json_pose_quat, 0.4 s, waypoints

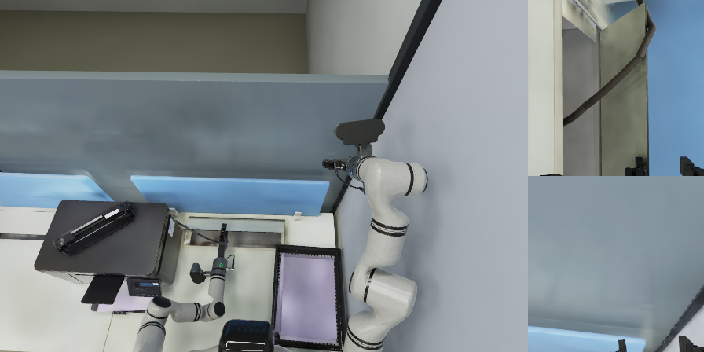R 520 -229 601, 61 8 -79, 15 -99 2, 62. L 490 145 95, 98 0 -21, 21 0 98, 44. Camera 75 -43 1294, 49 2 -87, 3 -100 -1
{"right": {"position": [0.520, -0.229, 0.601], "rotation": [0.015, -0.943, -0.076, -0.323], "gripper": 0.062}, "left": {"position": [0.490, 0.145, 0.095], "rotation": [0.442, 0.550, 0.552, 0.444], "gripper": 0.044}}

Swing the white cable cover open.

{"left": {"position": [0.515, 0.145, 0.114], "rotation": [0.445, 0.549, 0.549, 0.447], "gripper": 0.040}}
